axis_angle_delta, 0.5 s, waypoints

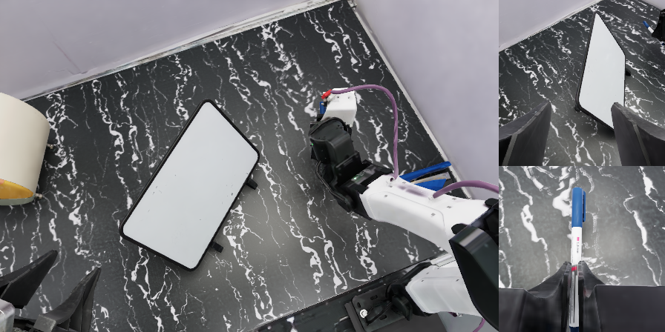R 376 -294 64, 80 -34 -50, -36 -93 6, 9. L 226 190 316, 77 -63 -12, -63 -77 -2, 59. Camera 107 -20 797, 33 -11 -94, -35 -94 -1

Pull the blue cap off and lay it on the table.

right position: -4.6 4.9 9.0; rotation: -0.55 -0.41 0.73 35.2; gripper: 0.0
left position: -0.4 -6.8 1.5; rotation: 0.50 -0.04 -0.86 38.6; gripper: 3.9
